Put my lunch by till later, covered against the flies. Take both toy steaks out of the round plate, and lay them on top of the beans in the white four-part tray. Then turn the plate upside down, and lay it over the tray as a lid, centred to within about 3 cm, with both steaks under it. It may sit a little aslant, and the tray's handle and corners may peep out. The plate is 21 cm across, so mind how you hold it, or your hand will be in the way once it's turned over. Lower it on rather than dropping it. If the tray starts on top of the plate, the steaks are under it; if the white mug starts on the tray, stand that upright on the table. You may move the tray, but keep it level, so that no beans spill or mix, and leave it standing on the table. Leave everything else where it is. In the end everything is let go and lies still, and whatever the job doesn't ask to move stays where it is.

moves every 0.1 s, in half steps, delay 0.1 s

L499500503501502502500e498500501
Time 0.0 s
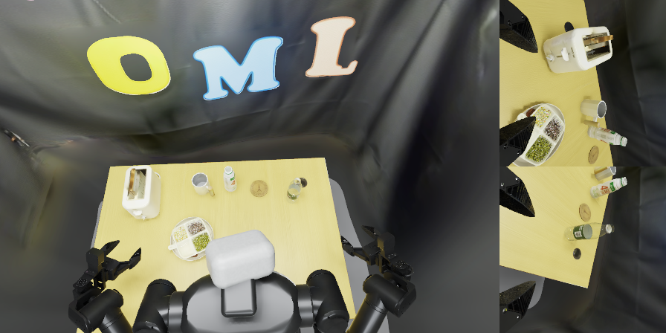C562 R595787330465556575591501542093e566771220 L374790320525557578595500470093e415772213

L492500509499504509500e489498499
L483502518500508519500e477494501
L478500530501514529500e466490500
L476502537499520536500e454486502
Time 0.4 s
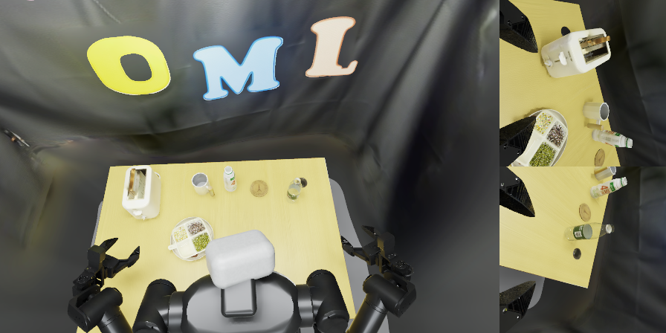C562 R595787330465556575591501542093e566771220 L371790323521560577593512465093e411771213

L479502547500526544500e444480503
L486502555501530548500e439476505
L499504561500536552500e434472509
L511506566501544554500e429468515
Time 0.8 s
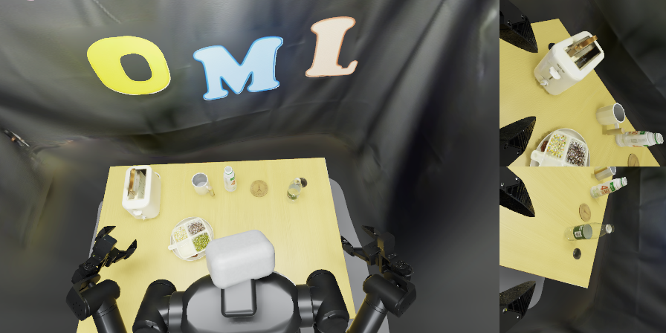C562 R595787330465556575591501542093e566771220 L367790334514565574574543448093e400766214

L529512564501550554500e428464517
L545522559501554554500e428458519
L565532550500562552500e430456523
L579546535499566549500e432454529
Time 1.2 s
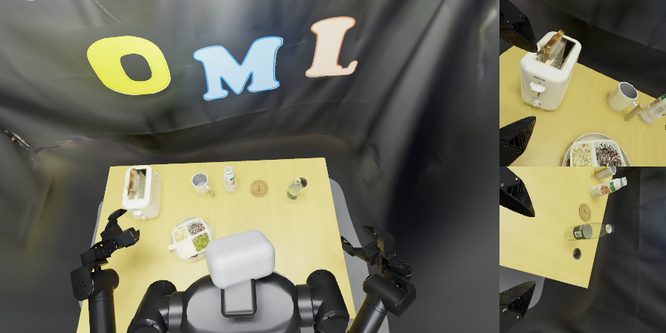C562 R595787330465556575591501542093e566771220 L375792347515569571527566430093e386758218

L587560516496568546500e435450532
L592574491492570540500e440450534
L591582468490572533500e445450537
L581588446486570528500e451452537
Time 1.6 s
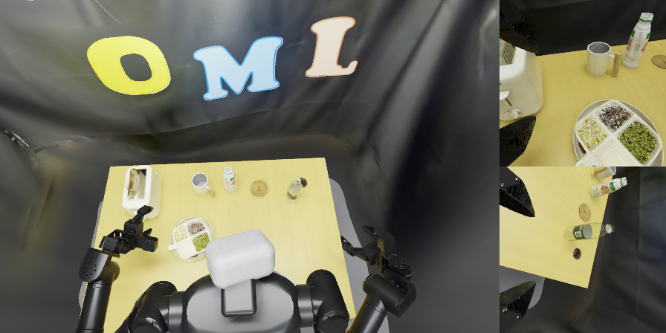C562 R595787330465556575591501542093e566771220 L393805347527577558470564429093e374749225

L567588428483566525500e457454537
L554584415482560521500e463458535
L539574412482552516500e471462533
L526564414481546513500e476468529
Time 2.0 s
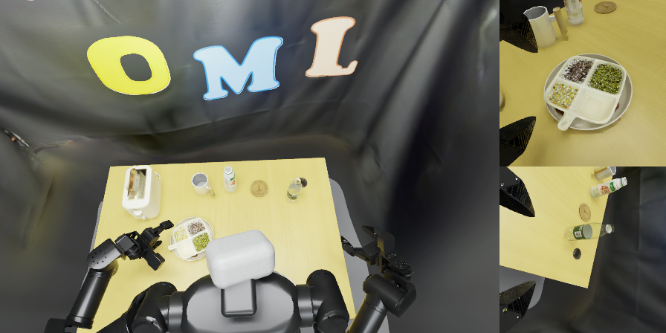C562 R595787330465556575591501542093e566771220 L405821332535587536433549444093e366741232

L514550422482536510500e481474525
L506536441487526506500e487480519
L503522463492516502500e493488511
L499510484496506501500e497494505
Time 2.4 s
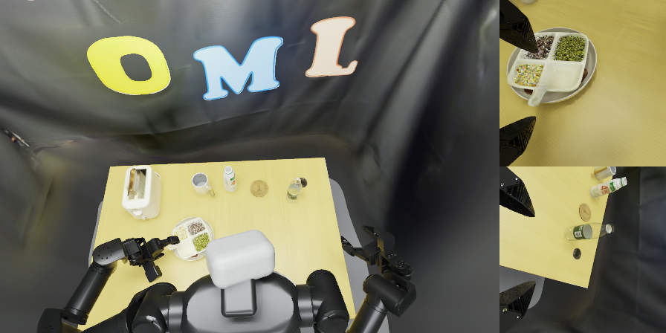C562 R595787330465556575591501542093e566771220 L407828320536591520421541455093e363737235

L499502496
hold
hold
hold
L502508499503500495460
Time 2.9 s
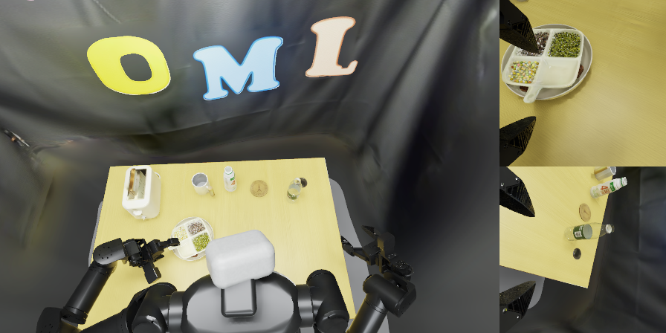C562 R595787330465556575591501542093e566771220 L407829319536591520421541455093e363737236

L503516497505500488460
L503522495501500491460
L504520501499500498460
L508516504500500500462
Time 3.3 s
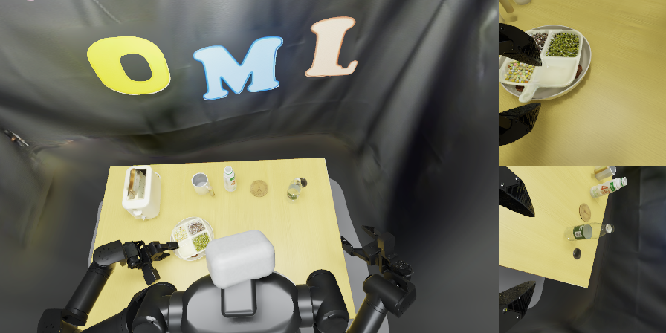C562 R595787330465556575591501542093e566771220 L408832319541589521423546456047e364738236

L508516504500500500472
L508518504500500500484
L508518506500500500494
L508520506500500500495
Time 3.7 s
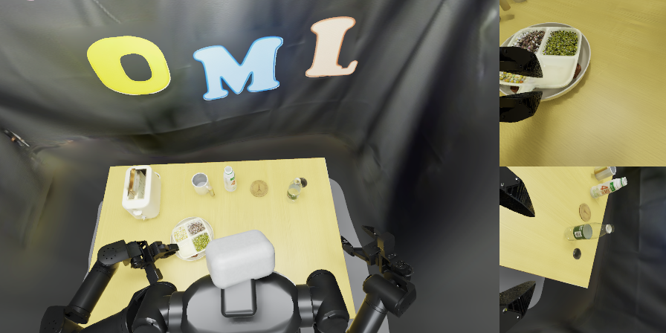C562 R595787330465556575591501542093e566771220 L410835320541589521423546456019e364739238

L508520506
L508518504
L506514504
L505512503
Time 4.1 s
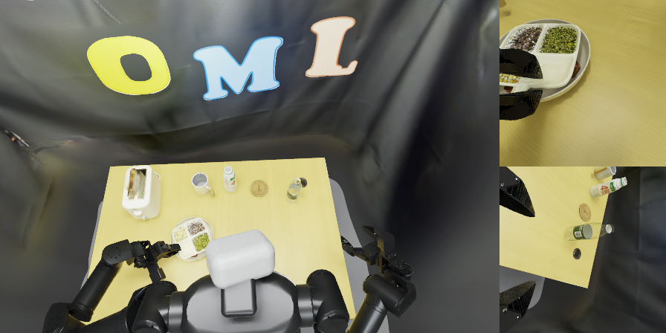C562 R595787330465556575591501542093e566771220 L411839321541589521423546456016e364741239

L505512503
L505508503500500500485
L503504501500500500485
L501502502500500500490
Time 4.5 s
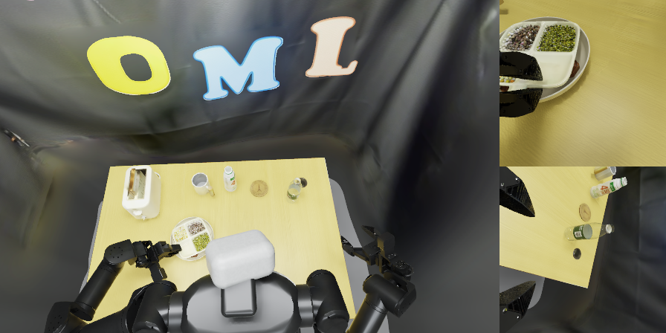C562 R595787330465556575591501542093e566771220 L412840321541589521423546456008e364742240

L500502500500500500493
L500502500500500500493
L500500500500500500493
L500496500505498490493
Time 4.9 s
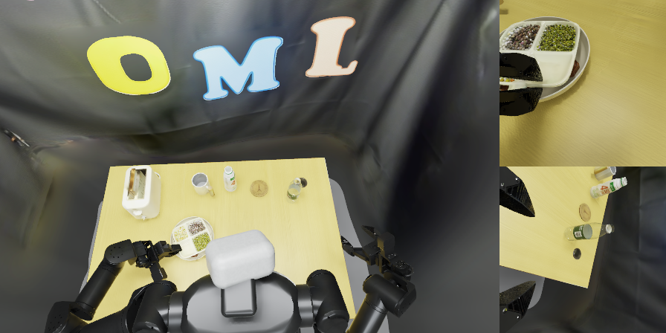C562 R595787330465556575591501542093e566771220 L412840321541589521423546456008e365742240

L500492500512498479493
L497492499513500477494
L497492497513500477495
L497492499513498477495
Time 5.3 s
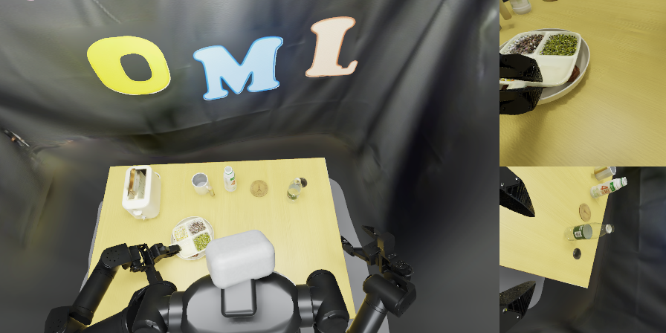C562 R595787330465556575591501542093e566771220 L412838322554579529431562462006e365742237

L497490499513498475495
L498480501508498485495
L499472503
L504468505
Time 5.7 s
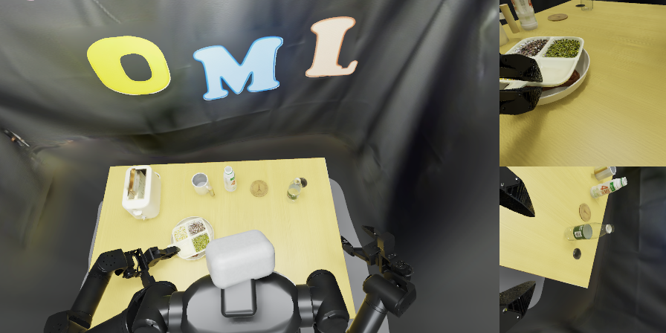C562 R595787330465556575591501542093e566771220 L411836321561571534438570464006e366743235

L505480503
L503490503
L503494503
L503494503
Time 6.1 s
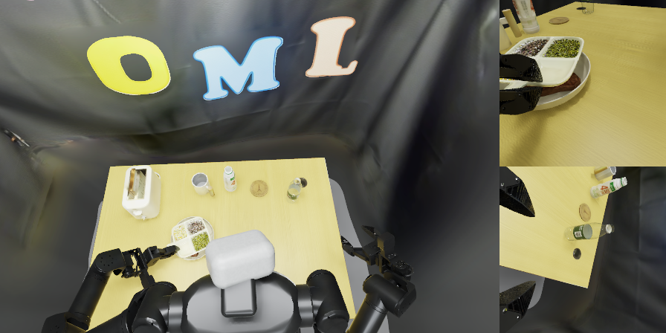C562 R595787330465556575591501542093e566771220 L411834321561571534438570464006e366742234

L505494503
L505494503
L503494503
L501496502
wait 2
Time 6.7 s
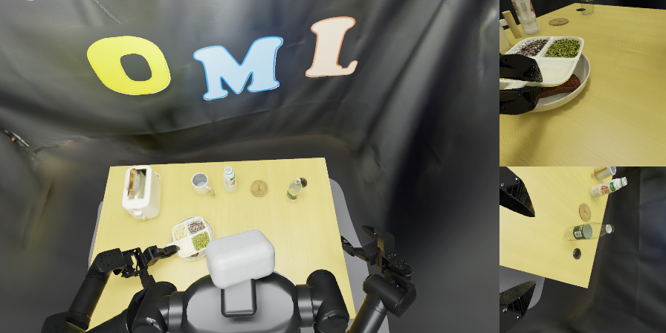C562 R595787330465556575591501542093e566771220 L412833321562571534439571465006e366742234

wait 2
L511498503502500508496
L523494505502498514496
L522494503501498508496
L522496503501496502496
L521502506
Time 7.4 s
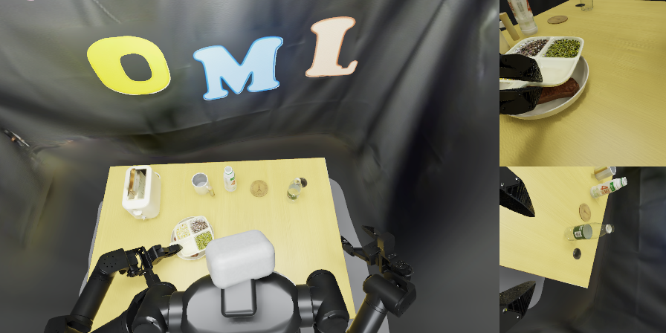C562 R595787330465556575591501542093e566771220 L415832323556574536434567465006e367742232

L531502505499496498496
L530502507500496500496
L530502509500496500496
L529500505
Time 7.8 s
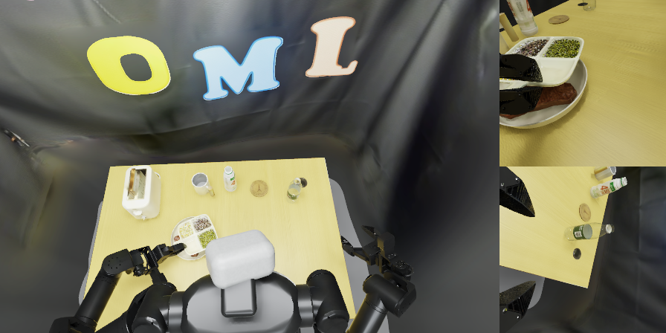C562 R595787330465556575591501542093e566771220 L421833324556574537435567463006e368745231

L527500506500496500496
L528502508500494500496
L532500507
L532500507499496498496
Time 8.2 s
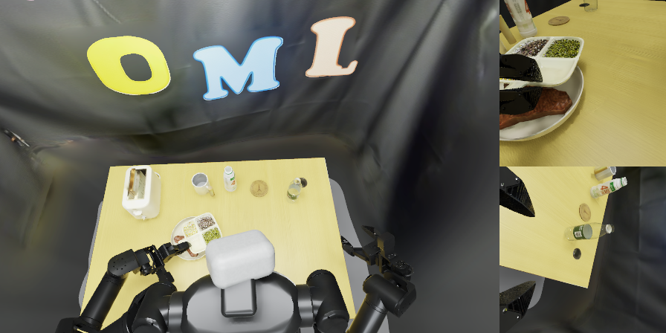C562 R595787330465556575591501542093e566771220 L426833325555575538436567461006e370747230

L532500508501494497496
L532502508
L532502507500496500496
L523500507
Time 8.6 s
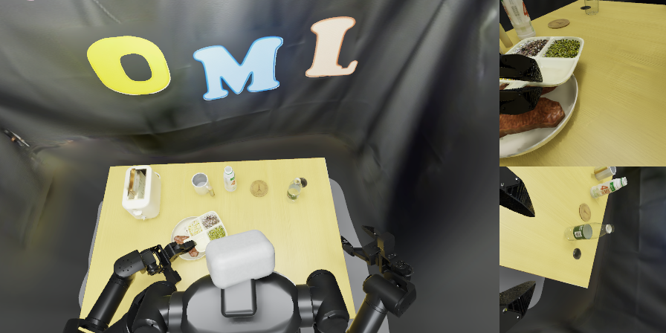C562 R595787330465556575591501542093e566771220 L432833327554574540438567459006e373751229

L527500506500496500496
L528502508
L532500508500496500496
L530500509
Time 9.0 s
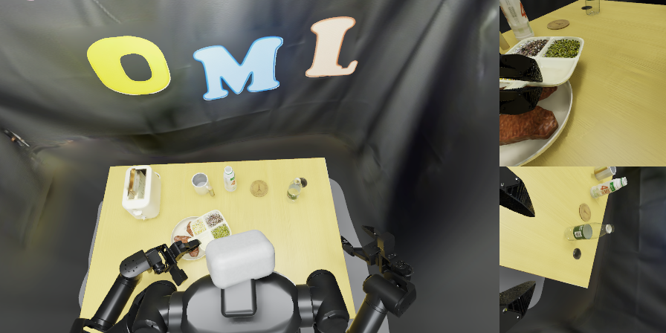C562 R595787330465556575591501542093e566771220 L437833328552575541438567458006e375754229

L532500508501496497496
L532500508499494498496
L532502507
L529498505502496499496
